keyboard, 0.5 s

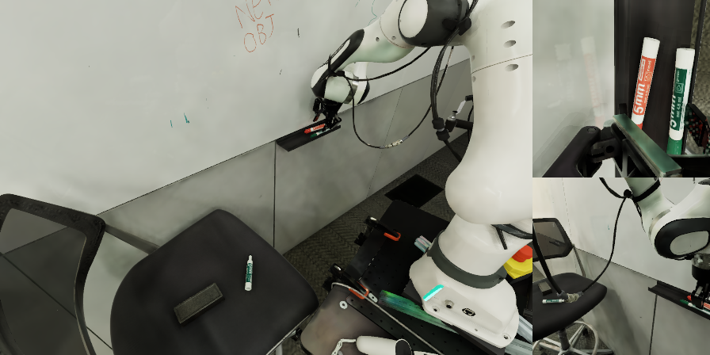R 231 600 1013, -21 93 29, 56 36 -75, 56. Camera 653, 0 67 75, 100 0 0

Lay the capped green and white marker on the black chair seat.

> a1 f8
